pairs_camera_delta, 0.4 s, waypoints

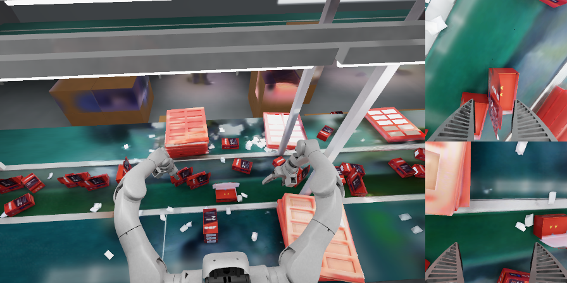R 374 262 1286, -24 60 77, -97 -12 -21, 118. L -251 219 1380, 8 42 91, -60 -71 38, 62. Camera 1324, -2 -68 -73

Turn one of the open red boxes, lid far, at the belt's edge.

R: position x=+0 y=+0 z=+0 rotation rx=+0.0 ry=-0.1 rz=+0.0 grip=+1 | L: position x=-5 y=-5 z=+8 rotation rx=-0.2 ry=+0.4 rz=+0.0 grip=+1
